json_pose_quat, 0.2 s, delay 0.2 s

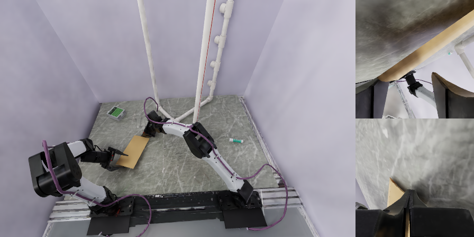R 408 200 13, 35 63 -69, -12 -70 -70, 0. L 216 282 53, 19 -62 -76, 85 -28 44, 60. Camera -116 -27 809, 63 -1 -78, -5 -100 -3
{"right": {"position": [0.408, 0.200, 0.013], "rotation": [0.366, -0.911, 0.125, -0.143], "gripper": 0.000}, "left": {"position": [0.216, 0.282, 0.053], "rotation": [0.333, 0.794, 0.501, -0.089], "gripper": 0.060}}

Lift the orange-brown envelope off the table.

{"right": {"position": [0.411, 0.200, 0.011], "rotation": [0.366, -0.910, 0.128, -0.146]}, "left": {"position": [0.243, 0.278, 0.118], "rotation": [0.454, 0.777, 0.435, 0.034]}}
